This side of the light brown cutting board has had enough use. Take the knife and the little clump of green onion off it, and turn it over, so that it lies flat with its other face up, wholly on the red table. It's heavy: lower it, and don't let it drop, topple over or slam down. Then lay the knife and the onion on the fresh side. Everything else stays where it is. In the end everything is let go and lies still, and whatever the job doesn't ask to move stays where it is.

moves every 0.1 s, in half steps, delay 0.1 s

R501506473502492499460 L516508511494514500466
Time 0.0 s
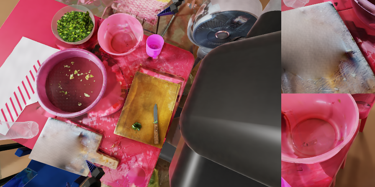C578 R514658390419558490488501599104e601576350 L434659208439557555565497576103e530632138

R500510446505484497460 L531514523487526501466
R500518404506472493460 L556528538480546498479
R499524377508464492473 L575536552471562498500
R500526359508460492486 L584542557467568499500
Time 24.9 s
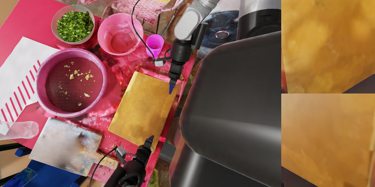C578 R536691295484578440537562570097e569577359 L507691230534579551525440576097e506627135

R499520487499500504500 L514516516510498503500
R499516487 L512510516508498502500
R499510489499500504500 L509506513506498502500
R498506491 L509502513506500500500
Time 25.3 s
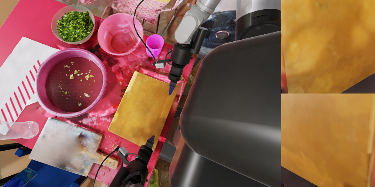C578 R536695295482578441536561570097e568580359 L508696229530579553526440575097e509627135

R498504493 L507500512
R497502495 L506498510
R499500498 L504498509
R499500498500500500500e490496499 L502498507502498499500
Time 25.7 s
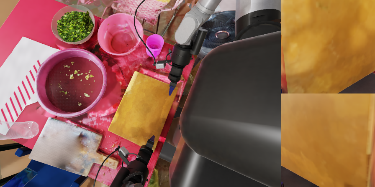C578 R536697295482578441535562570097e568582359 L508697229531579554527439575097e510628135

R500500500e492496500 L501498504
R501500504 L500500500500500500500
R505494512 L496496491
R507490519 L493490481
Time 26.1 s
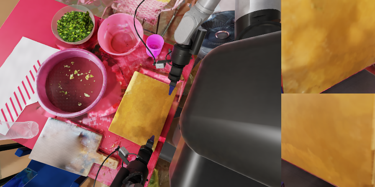C578 R536696296482578440535562570096e567581359 L508696229531578554526439575095e510627134

R504494514 L494494486
R500498506 L499498496e511500499
L501500502e510506501
hold
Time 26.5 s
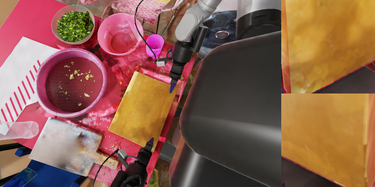C578 R537696298482578440535562570096e569580359 L507695227531579554526439575095e510625133

hold
hold
R502478507 L496478493
R505456512 L494454486
R510450525504482509460 L481450470501514513475
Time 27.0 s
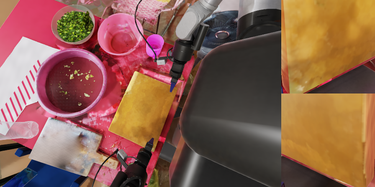C578 R538691300482578441536562570096e572577359 L506691226531578554526439575095e509622132

R513454537504466516460 L474456458502530523475
R510474540506446524462 L466478449502546532486
R505492541509432534482 L464496444499556539500
R507502543509428534493 L461506446499558539500
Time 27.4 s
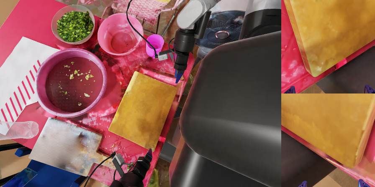C578 R540685307491578439496561579045e576572358 L500686216528585545560448560070e504612128

R509504544507428533500 L463508446499558539500
R508506546507428533500 L461508446499554539500
R510508546509428534500 L464508449500554537500
R508508546509426534500 L464508449501554535500
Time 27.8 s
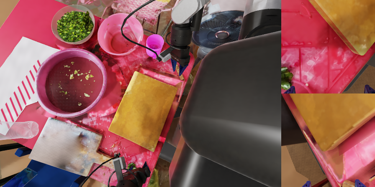C578 R543686316503581442441549564045e575572358 L492688205519592535592470526070e502603125

R508506546507428533500 L466508449501552535500
R508506546507428533500 L470508452499546533500e527460487
R510508546509428534500 L475506456500542529500e530468488
R509506544510430532500 L481504470501530519500
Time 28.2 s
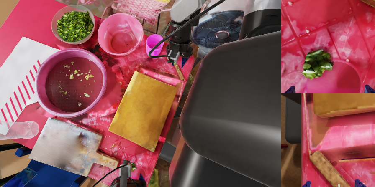C578 R545688326512587451406526524045e576571357 L485689195508595531599495491070e505594123

R510504540508432531500 L489504478499518512500
R508504538507438529500 L493502490500508506500
R507506535505444526500 L499500496
R506504522503460519500
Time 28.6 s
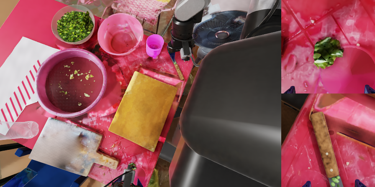C578 R547689335513592462403505478045e579570357 L484689193505595531598500483070e507592122

R504502516503474511500
R502502507503486505500
hold
hold
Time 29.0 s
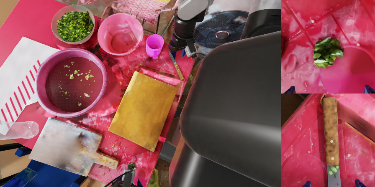C578 R547689336513593465406501467045e581570356 L483689193505595531598500483070e507592122

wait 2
L499510502
L500520506
R503524488 L502540515
R506548479 L503554519
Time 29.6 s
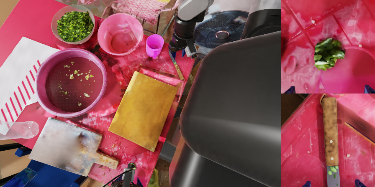C578 R546691336512593466406500467045e579571357 L483694194505595530598500483070e507596123

R515564469 L505558520
R515570469 L505556520
R516560473 L505550518
R515550477 L506544516
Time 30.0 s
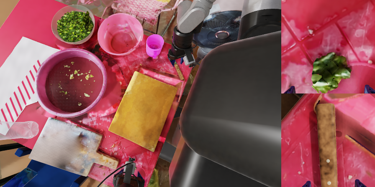C578 R548704330512593465406500467045e572576359 L484705198505595531599500483070e507608125

R510530488 L504526509
R505514497 L503512505
R501506502500500500460 L499504502500502500460
R502502501500500500460 L502502501500502500460
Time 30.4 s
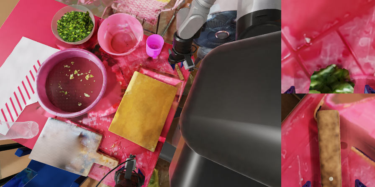C578 R549708329513593465406500466031e568579359 L484708199505595531598500482057e508613127

R502500499500500500470 L502502501500500500460
R500500500500500500482 L502500501500500500462
R502500501500500500482 L502500501500500500465
R502500499500500500482 L502500501500500500465
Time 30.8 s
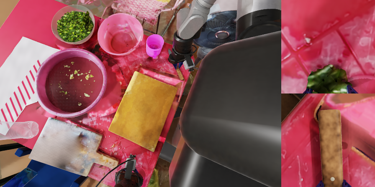C578 R549708329512593465406500467019e569579359 L484709199505595531598500482035e508613127

L502500501500500500465
hold
hold
R500474500 L502478501
R500446500 L500454500
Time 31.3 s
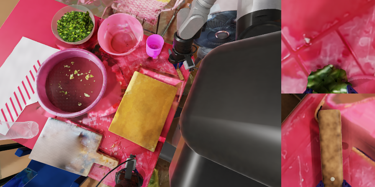C578 R550706329513593465406500467019e570578359 L485707199506595530598500483035e507612127

R475424472500490500490 L494426521
R449414444499480502490 L495412542
R421446412499466504490 L490436572
R413482397499460502490 L487472586
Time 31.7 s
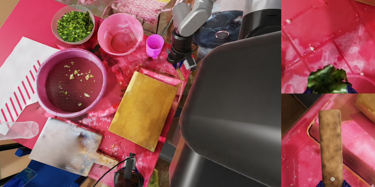C578 R542693319517593467410501456019e566574357 L484693206506595530599499483035e501612129

R409496387498458501490 L490490601
R411498394499460502490 L491494607
R415500404500460500490e345514444 L490498620
R419500409500460500490e359512432 L489498630
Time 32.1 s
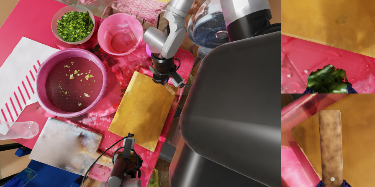C578 R525692296526592472427500432019e540578353 L483692227506595530599500483035e491629146

R441510442501474502490 L488500623
R463518463501490502490 L489502613
R485512486 L491512576
R493504494 L494520544e474498541
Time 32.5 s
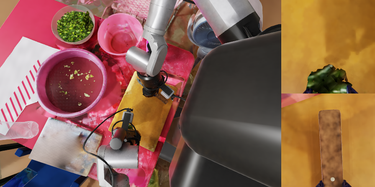C578 R516694288529593476435500424019e524581345 L482693250505595531598500482035e483639166

L496516515e480490511
L495504503
hold
hold
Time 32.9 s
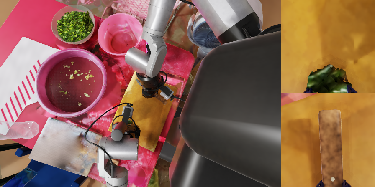C578 R516694288529593476435500424019e523582344 L481695252505595531598500482035e481639169

hold
R498514499 L498514501
R500528500 L498528501
R502534501 L501534498
R502532501 L502532499
R502518501500500500526 L502518499498500499535
